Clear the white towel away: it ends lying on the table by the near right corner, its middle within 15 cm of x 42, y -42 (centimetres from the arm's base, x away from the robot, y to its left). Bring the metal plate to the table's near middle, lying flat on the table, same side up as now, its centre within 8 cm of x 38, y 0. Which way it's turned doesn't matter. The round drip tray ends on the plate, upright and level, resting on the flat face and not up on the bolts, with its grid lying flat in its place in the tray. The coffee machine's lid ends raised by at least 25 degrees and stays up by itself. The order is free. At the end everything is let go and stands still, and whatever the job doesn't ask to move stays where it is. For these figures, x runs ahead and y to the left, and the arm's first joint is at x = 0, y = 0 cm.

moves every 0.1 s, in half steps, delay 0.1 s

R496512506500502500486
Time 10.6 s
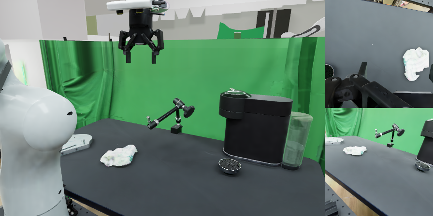C516 R480512426498600491406502534084e421446329

R493524512500502500486
R484548527502504500489
R477568540504508498500
R473568542504508498500
R469574544504510500500
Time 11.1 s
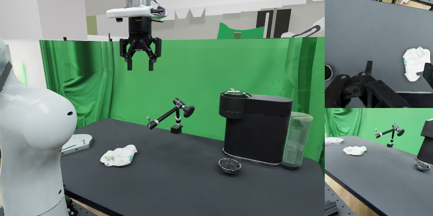C516 R479518428499600491406502535071e421446330

R466576546504512500500
R466580550506512500500
R466584552506512500500
R466584552506512500500
R466584552504512500500
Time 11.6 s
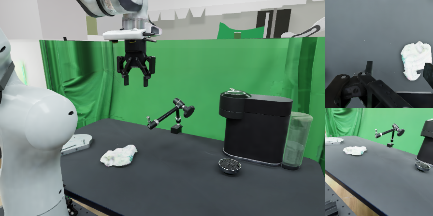C516 R474533436499600492408502539071e423445335

R473560538504510500500
R473560538504510500500
R473562542506512500500
R468574548506512500500
R473556536504510500500
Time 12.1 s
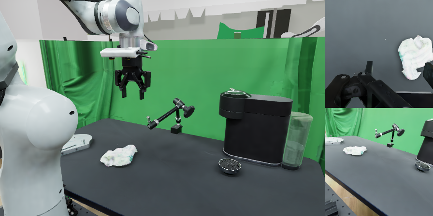C516 R470546443499600493410502544071e426444341

R471562538504510500500
R471566542504510500500
R468574548506512500500
R473558538504510502500
R473562538504510502500
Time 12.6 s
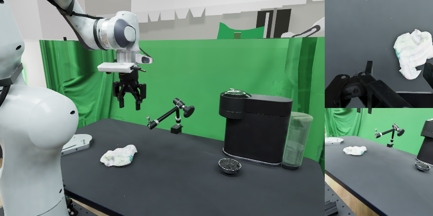C516 R465558449500600495412502547071e428444349

R473566542504510502500
R468574548506512500500
R473558538504510500500
R473562538504510500500
R475566542504510500500
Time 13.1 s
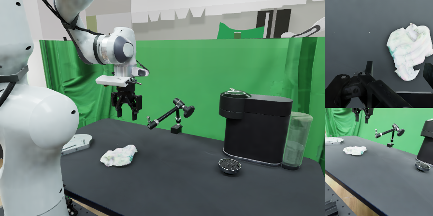C516 R461570455499600496414501551071e432445358

R472574548504512498500
R479558539502508498500
R479562541502508498500
R480564547502508498500
R480566553504510496500
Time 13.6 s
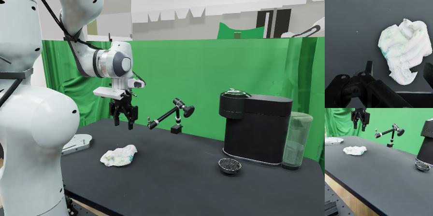C516 R456582460498600497417500555071e436448368

R482556547502508498500
R485552545502506498500
R487544541502506498500
R489538539502506498500
R491532535502506498500
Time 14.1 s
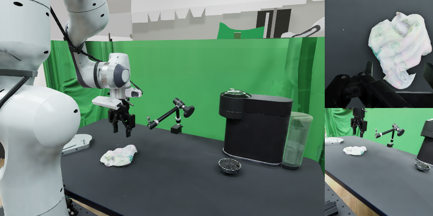C516 R453592466499600498419500558071e439452377

R493528534502506496500
R496522530502504496500
R496520528
R498518526
R498516524502504498500
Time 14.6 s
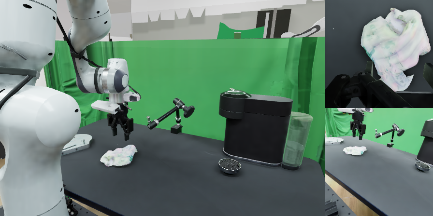C516 R451597469499600498420500560071e440454382

R500516524504504498500
R502512520
R503508516
R503504514
R505500514
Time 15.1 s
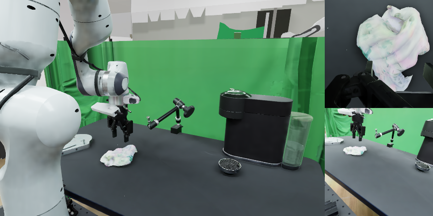C516 R450599470498600499420499560071e441455384

R505498514
R505498514
R503500512
R501502508
R502502504
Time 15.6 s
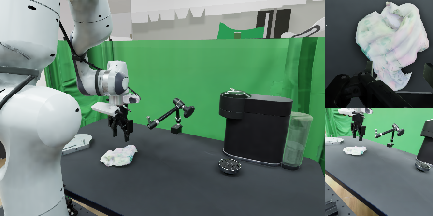C516 R450599471499600500421499561071e441456385

hold
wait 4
R498510496
R494522496
R491548491
R487566487
